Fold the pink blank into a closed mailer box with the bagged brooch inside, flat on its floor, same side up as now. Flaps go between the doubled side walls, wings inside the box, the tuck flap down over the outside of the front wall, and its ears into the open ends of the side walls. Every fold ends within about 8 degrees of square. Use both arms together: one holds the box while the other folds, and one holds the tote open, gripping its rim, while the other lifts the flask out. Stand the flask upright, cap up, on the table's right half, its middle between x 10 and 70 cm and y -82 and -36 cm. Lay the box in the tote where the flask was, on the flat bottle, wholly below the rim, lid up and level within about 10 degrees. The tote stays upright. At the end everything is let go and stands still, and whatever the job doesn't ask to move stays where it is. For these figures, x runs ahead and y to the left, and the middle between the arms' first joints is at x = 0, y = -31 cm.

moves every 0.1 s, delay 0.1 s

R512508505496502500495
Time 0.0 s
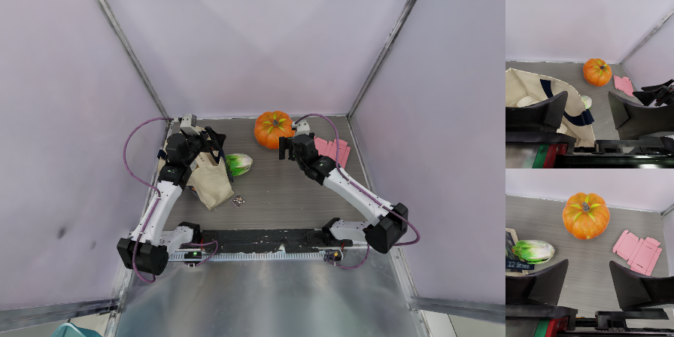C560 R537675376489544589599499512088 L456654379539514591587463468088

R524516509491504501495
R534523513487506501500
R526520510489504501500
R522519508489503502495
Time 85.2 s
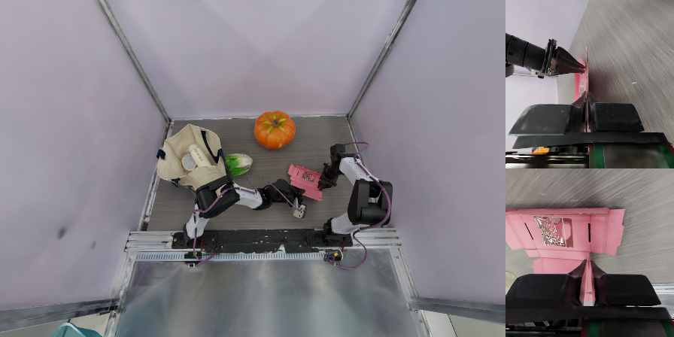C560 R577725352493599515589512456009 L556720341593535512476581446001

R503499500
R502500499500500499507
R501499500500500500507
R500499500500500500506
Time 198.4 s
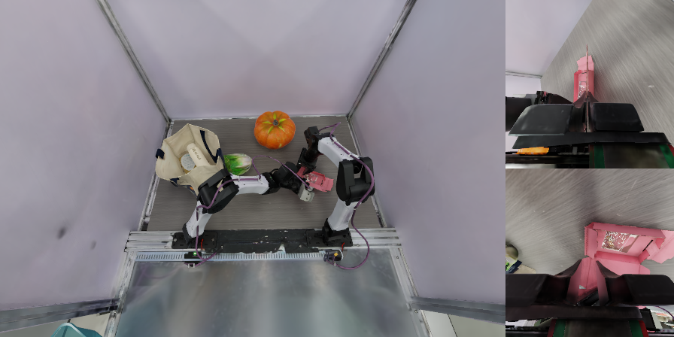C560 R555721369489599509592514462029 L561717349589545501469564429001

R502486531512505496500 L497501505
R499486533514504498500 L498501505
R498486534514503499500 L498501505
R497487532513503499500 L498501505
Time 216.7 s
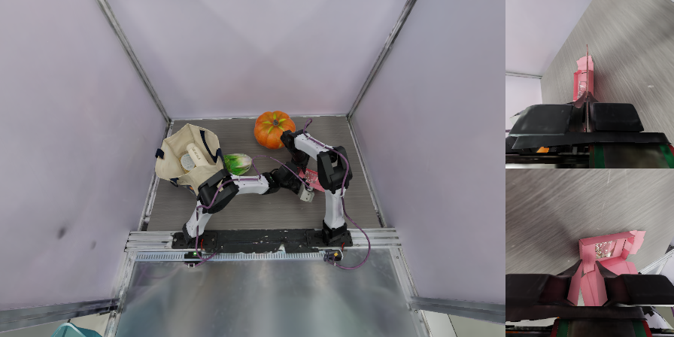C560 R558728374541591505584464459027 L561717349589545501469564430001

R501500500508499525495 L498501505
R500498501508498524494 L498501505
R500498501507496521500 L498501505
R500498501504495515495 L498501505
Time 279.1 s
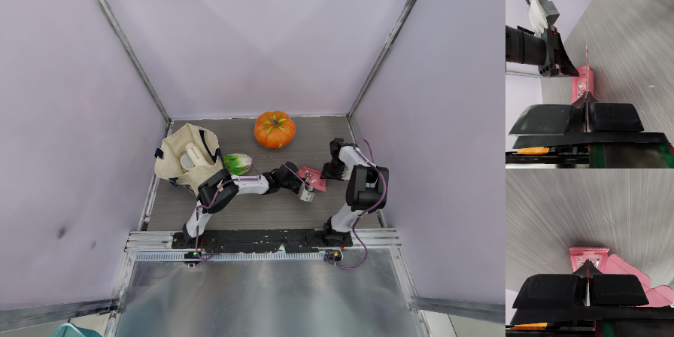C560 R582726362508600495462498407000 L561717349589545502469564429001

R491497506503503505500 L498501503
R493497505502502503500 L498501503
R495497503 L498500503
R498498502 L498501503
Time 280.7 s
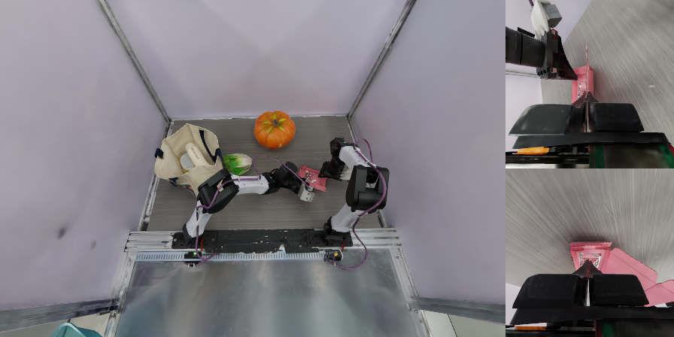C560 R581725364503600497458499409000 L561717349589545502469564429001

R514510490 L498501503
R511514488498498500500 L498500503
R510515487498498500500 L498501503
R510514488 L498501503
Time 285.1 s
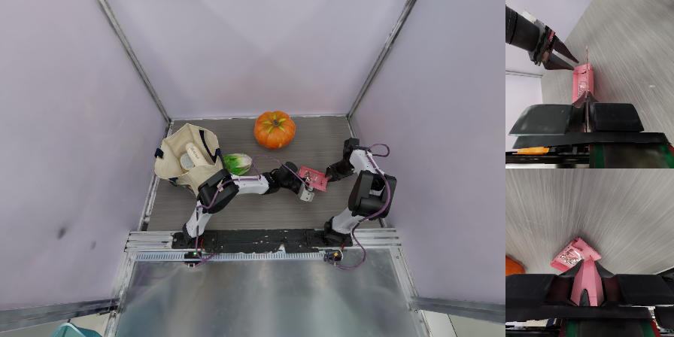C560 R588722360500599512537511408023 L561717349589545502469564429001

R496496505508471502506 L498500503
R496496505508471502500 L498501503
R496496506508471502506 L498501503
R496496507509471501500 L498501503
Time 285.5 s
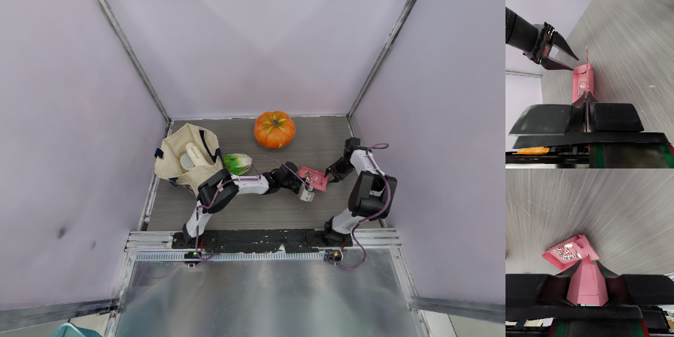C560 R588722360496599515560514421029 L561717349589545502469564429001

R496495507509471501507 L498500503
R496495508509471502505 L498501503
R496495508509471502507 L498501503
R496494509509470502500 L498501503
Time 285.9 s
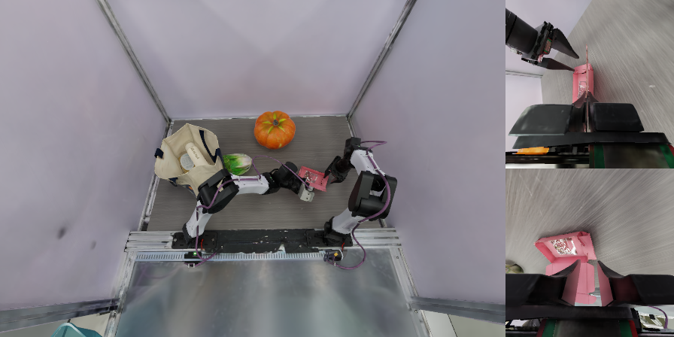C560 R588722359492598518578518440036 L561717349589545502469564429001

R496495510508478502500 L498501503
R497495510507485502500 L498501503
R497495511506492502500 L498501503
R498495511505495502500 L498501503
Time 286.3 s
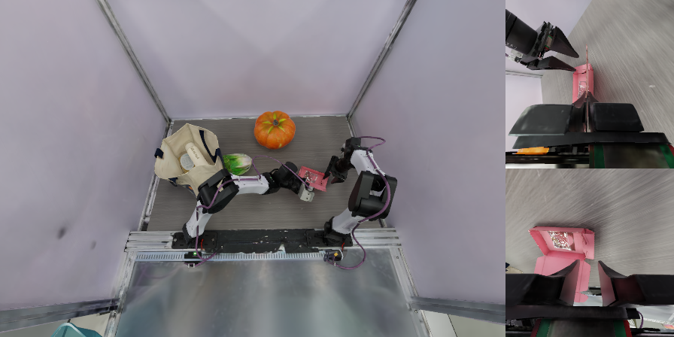C560 R587721359488597519588519456039 L561717349589545502469564429001

R498495511505497503500 L498501503
R497495511505498503500 L498501503
R498495511505499502500 L498501503
R499495509504500501500 L498501503
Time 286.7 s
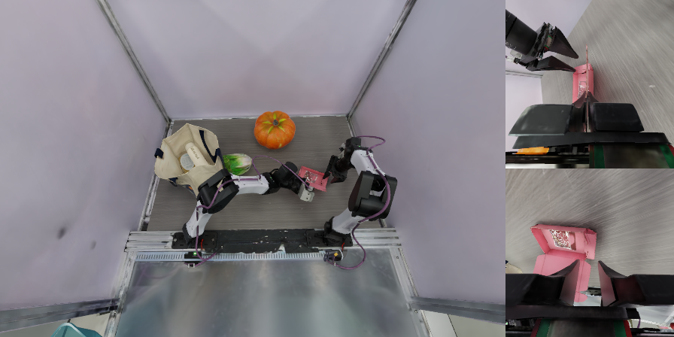C560 R587721359486597520589522459039 L561717349589545502469564429001

R500497507 L498501503
R500498504 L498501503
L498501503
L498501503
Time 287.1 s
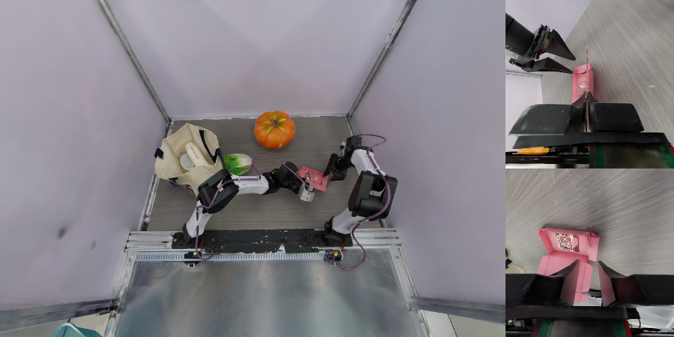C560 R587720362485596523589524460039 L561717349589545502469564429001

L498500503
L498501503
R500506499502500507500 L498501503
R500512499505501514500 L498501503
R499518498507501518507 L498501503
R495525495507499520507 L498501503
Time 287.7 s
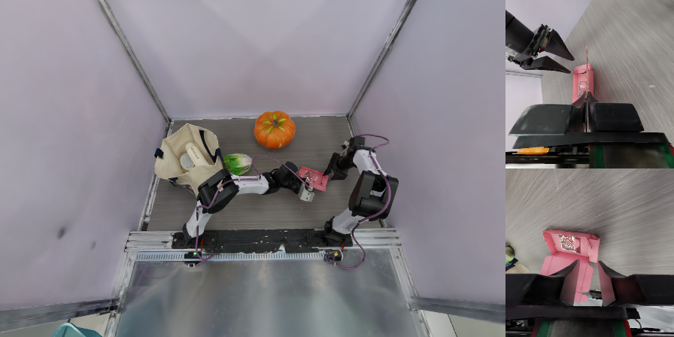C560 R588720363480594528586530459040 L561717349589545502469564429001

R489529494504497516505 L498501503
R488529496504496512500 L498501503
R486521499503496507500 L498501503
R485514499502497504500 L498500503
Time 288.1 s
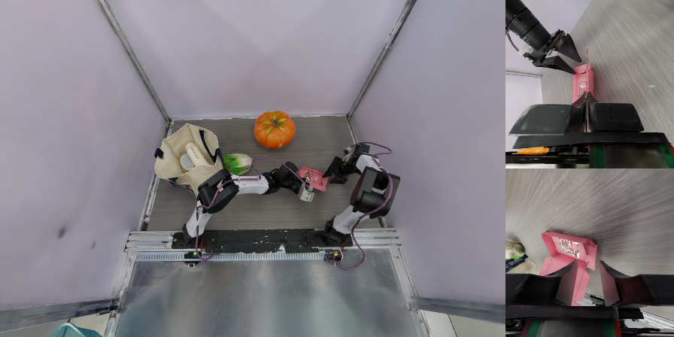C560 R588727363468589532581544460046 L561717349589545502469564429001

R486507499500498503500 L498501503
R487504497 L498501503
R486503494498499503500 L498501503
R487501494497500503500 L498501503
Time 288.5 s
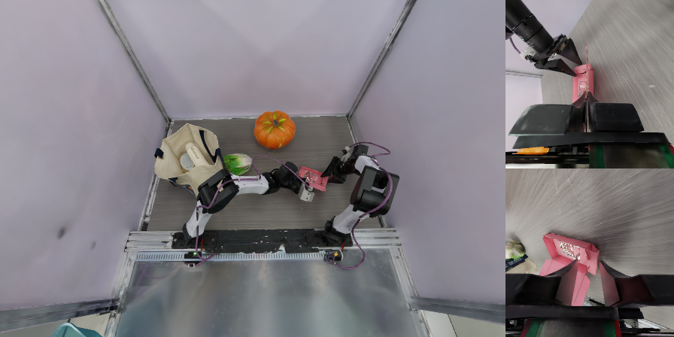C560 R587728364467588534581545463046 L561717349589545502469564429001

R487500494497500502500 L498501503
R487499494497500501500 L498500503
R487499495496500498500 L498500503
R488499495495500495500 L498501503
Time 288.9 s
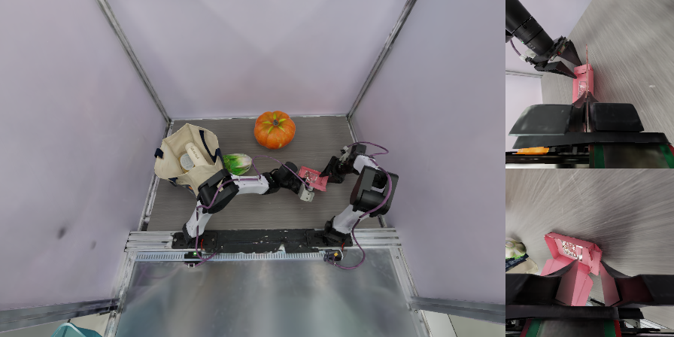C560 R585728365466588534581545463046 L561717349589545502469564429001

R489499496493501489500 L498501503
R492498496491501485500 L498501503
R495497497490502480494 L498501503
R498497497490503478494 L498501503
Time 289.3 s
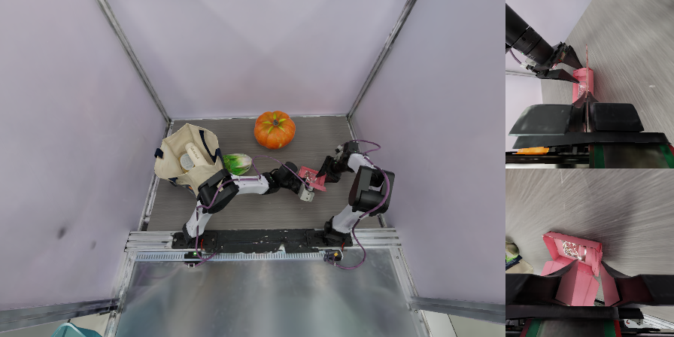C560 R581728365473592528585537463045 L561717349589545502469564429001

R501500495489504476492 L498501503
R501501495489504477500 L498500503
R502502495490504479494 L498501503
R503504494490504482500 L498501503
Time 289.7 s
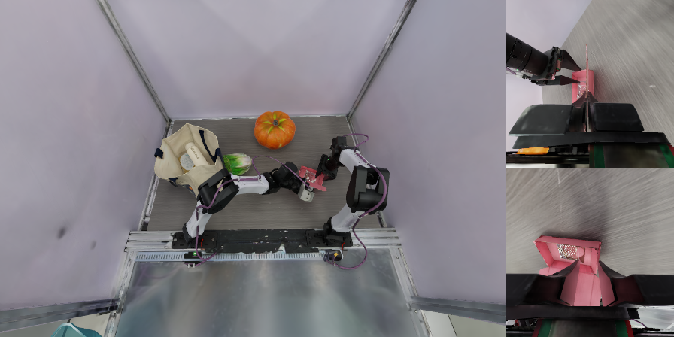C560 R580728365494598520591514462038 L561717350589545502470564429001

R503503494493504488500 L498501503
R502502494495504493500 L498500503
R501501495497503496500 L498501503
R500501495497503497500 L498501503
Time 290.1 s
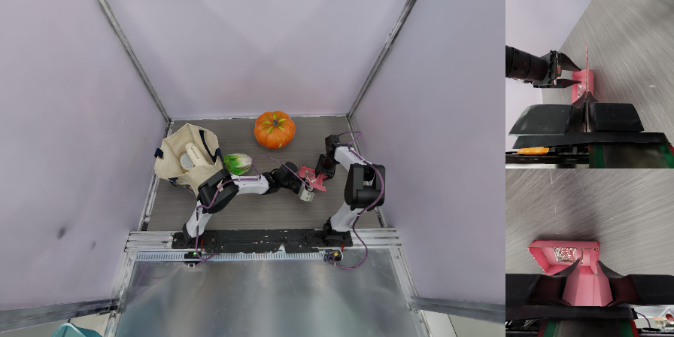C560 R580728365504599516592503460035 L561717350589545503470564429001

R500501494497502497500 L498501503
R500501494497502497500 L498501503
R500502495497501498500 L498501503
R500502496 L498501503
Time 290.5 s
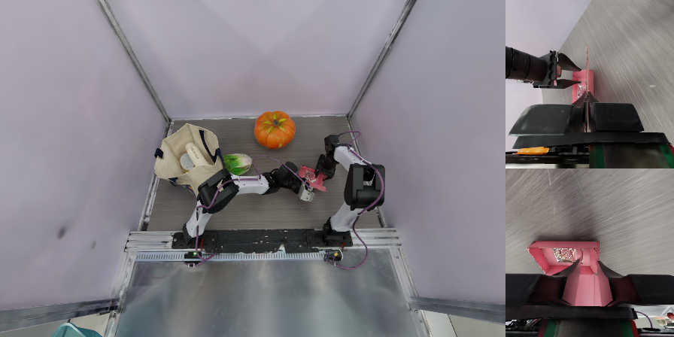C560 R580728365506599516591501459035 L561717350589545503470564429001

R500501497 L498501503
R501501497 L498501503
L498500503
L498501503
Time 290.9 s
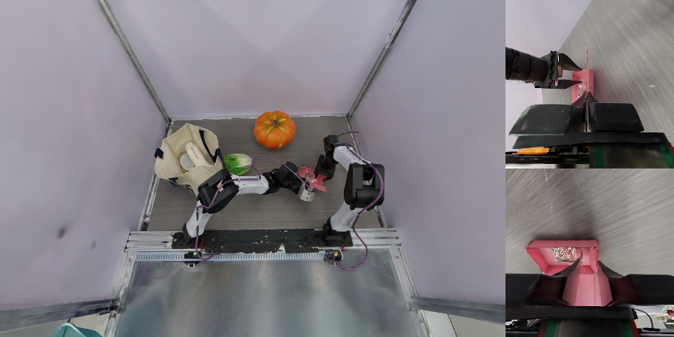C560 R580729365506599514591500458035 L561717350589545503470564429001

L498501503
L498501503
R503501498501500499489 L498501503
R504501496500500499489 L498500503
R505503495500500500487 L498501503
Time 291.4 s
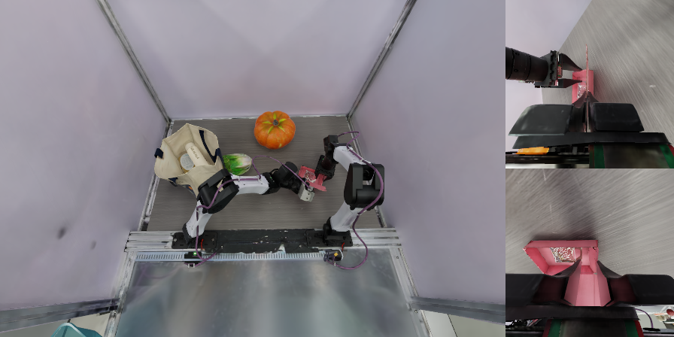C560 R581729364507599513591499458029 L561717350589545503470564429001

R503504495500499501494 L498501503
R501506495500499501493 L498501503
R500507496 L498501503
R500509495499499499500 L498501503
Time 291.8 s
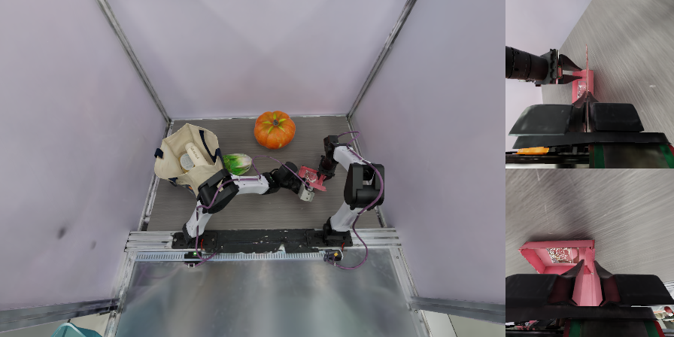C560 R582729364509599512591497458019 L561717350589545503470564429001

R500510496499499498500 L498501503
R500510495498499496495 L498501503
R503511495497499495500 L498501503
R503510494496499494495 L498501503
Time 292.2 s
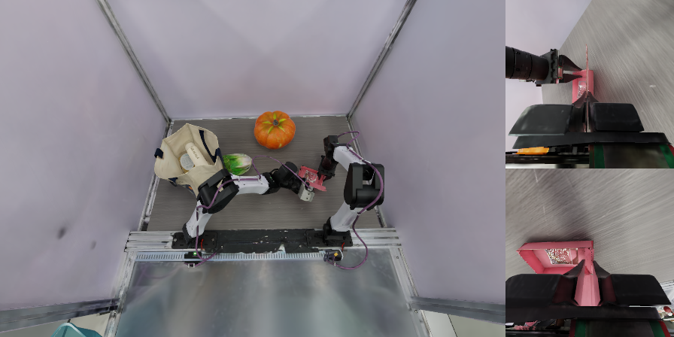C560 R582729364511599512591495458015 L561717350589545503470564429001

R502509494496500494500 L498501503
R502506495497500495500 L498501503
R502504495498501496500 L498500503
R502503496 L498501502
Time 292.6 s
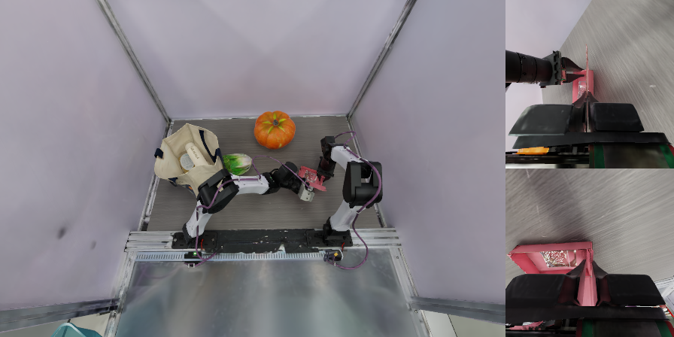C560 R583731363516598510591490459012 L561717350589545503470564429001

R502503497 L498501502
R501503497 L498501502
R500503497 L498501502
R500503497 L498501502
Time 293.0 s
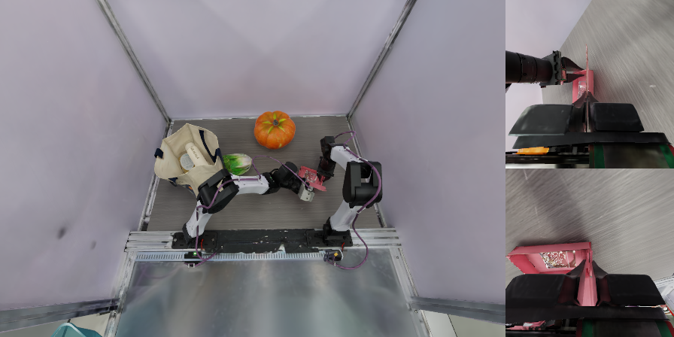C560 R583731363517598510590488458012 L561717350589545503470564429001

R500503496 L498501502
R500503496 L498501502
R500503496 L498501502
R500502497 L498501502
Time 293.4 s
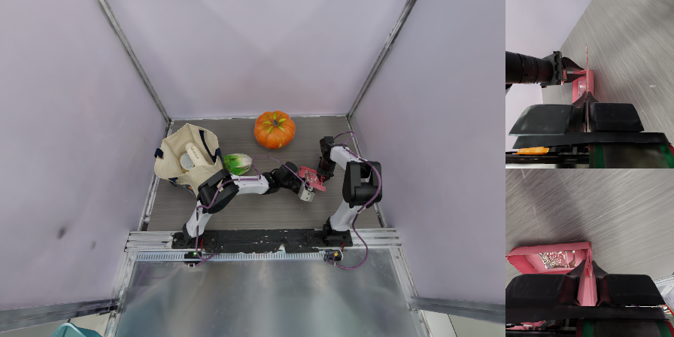C560 R583731363518598509590487458012 L561717350589545503470564429001

L498501502
L498501502
L498501502
R499500501500500499500 L498500502
R498499501499499498500 L498501502
R498499501 L498501502
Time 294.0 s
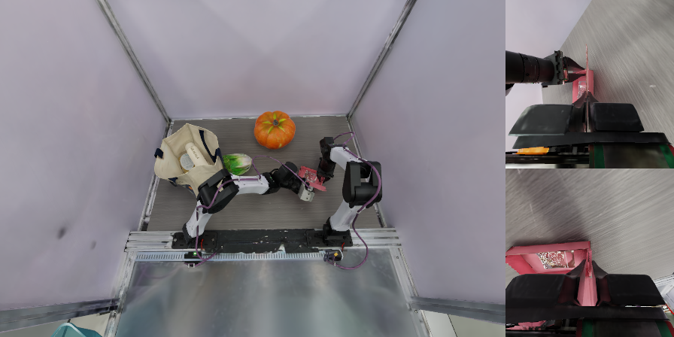C560 R583732362518598508590487458012 L561717350589545503470564429001

R498499502499500497500 L498501502
R500498503500500497500 L498501502
R500497503499501497500 L498501502
R500496504 L498501502
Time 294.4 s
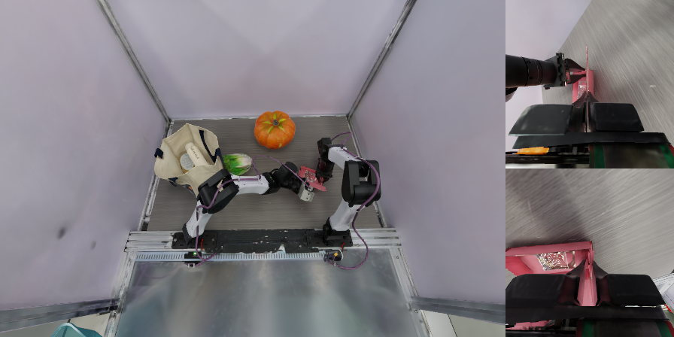C560 R582733362520598507590484460012 L561717350589545503470564429001

R500495504 L498501502
R500494506 L498501502
R500494506 L498501502
R500494507 L498501502
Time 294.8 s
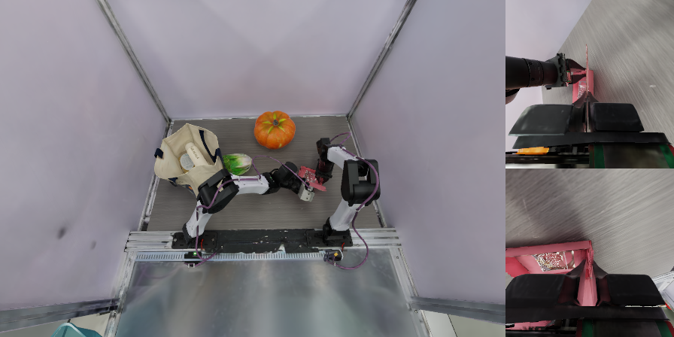C560 R582733361522597505590482459012 L561717350589545503470564429001

R500495506 L498501502
R500497504 L498501502
R499499502 L498501502
R499499502 L498501502
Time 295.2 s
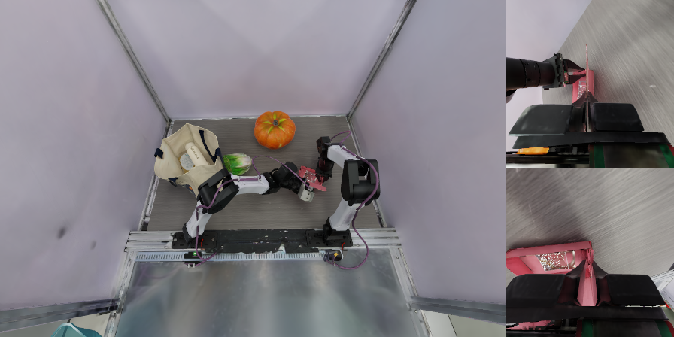C560 R583732363522597506589482459012 L561717350589545503470564429001

R499499502 L498501502
R499499502 L498501502
R499499502 L498501502
L498501502
L498501502
L498501502
R499500501501500500505 L498501502
R499500501501500500505 L498501502
R499500501501500500507 L498501502
L498501502
R501498499500500499509 L498501502
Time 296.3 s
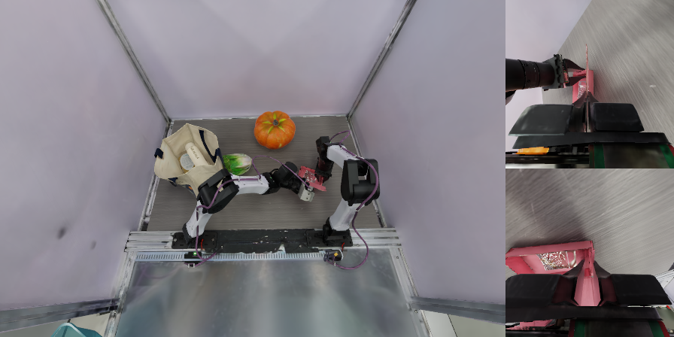C560 R582732363522597506590482459018 L561717350589545503470564429001

R501497499500500499507 L498501502
R501491499499500496509 L498501502
R501485500498500494505 L498500502
R502481500496500490508 L498501502
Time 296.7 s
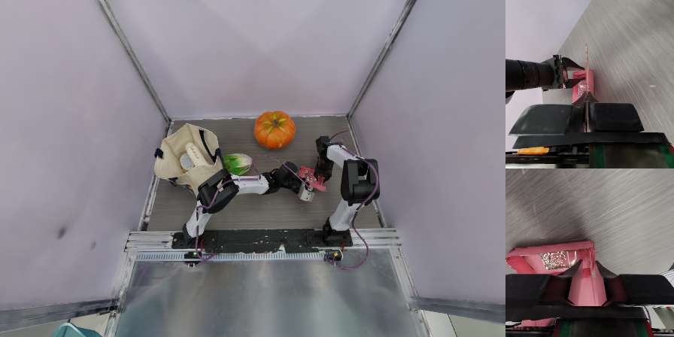C560 R582731364523597507589482459027 L561717350589545503470564429001

R503481496494500487505 L498501502
R504486492490501483509 L498501502
R504491488487501480507 L498501502
R506496487488502484505 L498501502
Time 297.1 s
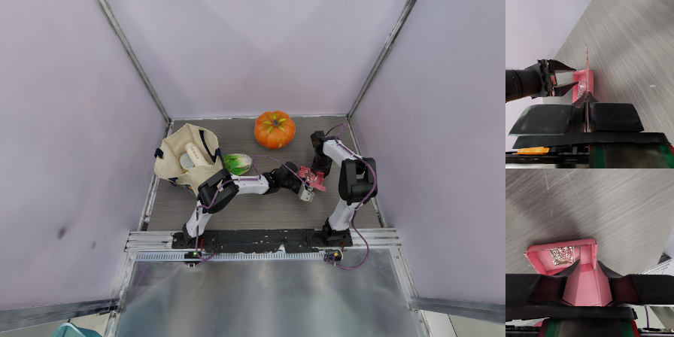C560 R580724367532595507588473461037 L561717350589545503470564429001

R509498486491502488500 L498500502
R511498487494502492500 L498501502
R510497490496502494500 L498501502
R509498492496501496500 L498501502
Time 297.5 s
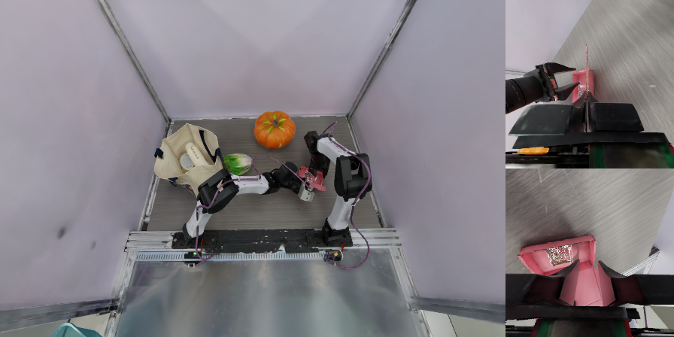C560 R579724365540592501585463462039 L561717350589545503470564429001

R508499493497501496500 L498501502
R506499494497501497500 L498501502
R504500496 L498501502
R503501497 L498501502
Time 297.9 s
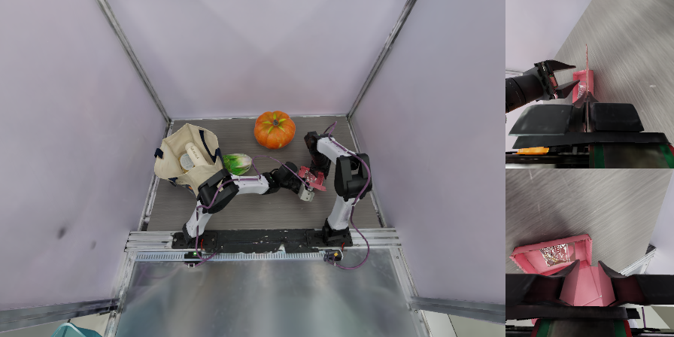C560 R581724364543590499583460462039 L561717350589545503470564429001

R502501499 L498501502
L498501502
L498501502
L498501502
L498501502
R501493500503499507500 L498503499506500498499
R503486499507499514500 L498506495512500495499
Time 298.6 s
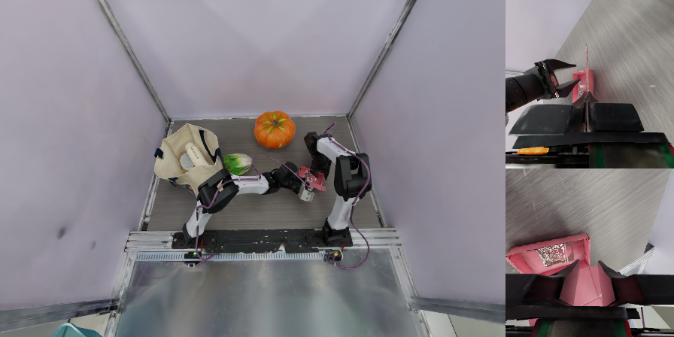C560 R581724363544590497583459463039 L561717350589545503470564430001

R503483496509500521494 L497508493518500493499
R501482492512501526494 L497509492521500492499
R496489487511502527494 L497509493521499492499
R491498485510502528500 L497509494521499491499
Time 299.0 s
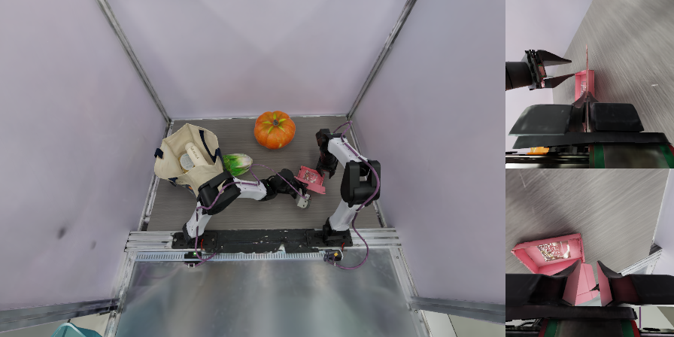C560 R585718362531595503585474455034 L560719347592538508474576441001

R488502485509503529500 L499507498516499494499
R488502486510503529500 L501503502511499496499
R488500488512503529500 L502501503506499498499
R487498489513503529500 L501501502503499499499
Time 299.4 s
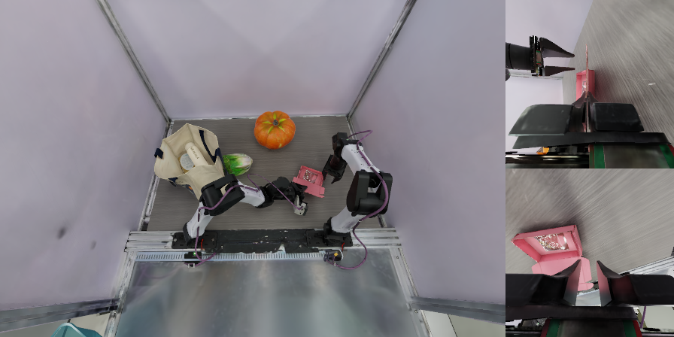C560 R587718356509599506584495446033 L559721346594531513479585452001

R487497490514503529500 L501500501503499499499
R486497491514503529500
R486497495512500522500
R485497496512499521500
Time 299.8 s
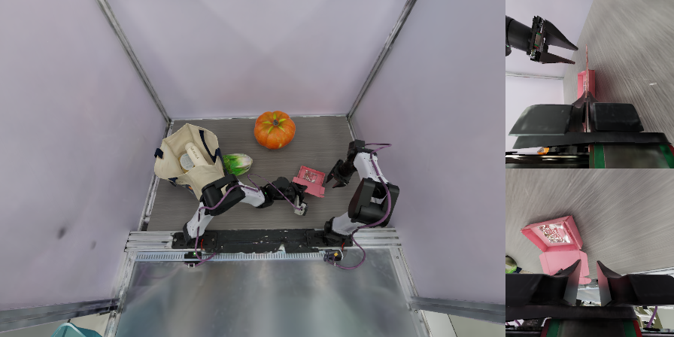C560 R588718351489598514576518438033 L559721346594530513479585452001

R486496498513499519500
R487496496513500519500
R490496498511499515500
R488497500511498513495
